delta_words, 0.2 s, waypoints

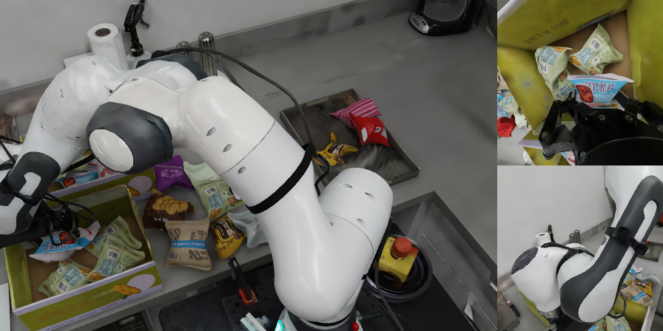R -459 1018 624, 24 97 -2, -97 23 -12, 87. Camera 1103, -1 76 65, 100 1 0

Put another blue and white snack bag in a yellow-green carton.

R down 10 away 1 tipaway 2 cw 1 tipright 1 close 1
